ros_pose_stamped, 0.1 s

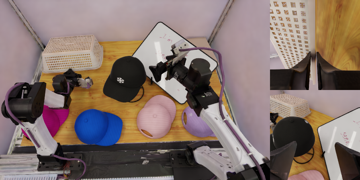R 344 -158 307, 81 57 -10, 57 -82 -1, 85. L 480 315 77, 95 -13 -29, -29 -1 -96, 9. Camera -84 -48 847, 49 0 -87, -3 -100 -1
right_pose: {position: {x: 0.3440, y: -0.1581, z: 0.3069}, orientation: {x: -0.709, y: -0.221, z: -0.637, w: 0.205}}
right_gripper: {position: 0.0849}
left_pose: {position: {x: 0.4802, y: 0.3151, z: 0.0765}, orientation: {x: -0.544, y: 0.590, z: -0.460, w: 0.380}}
left_gripper: {position: 0.0090}

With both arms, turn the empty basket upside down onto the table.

right_pose: {position: {x: 0.3430, y: -0.1572, z: 0.3081}, orientation: {x: -0.708, y: -0.221, z: -0.637, w: 0.208}}
right_gripper: {position: 0.0848}
left_pose: {position: {x: 0.4580, y: 0.3076, z: 0.0203}, orientation: {x: -0.577, y: 0.624, z: -0.422, w: 0.316}}
left_gripper: {position: 0.0000}
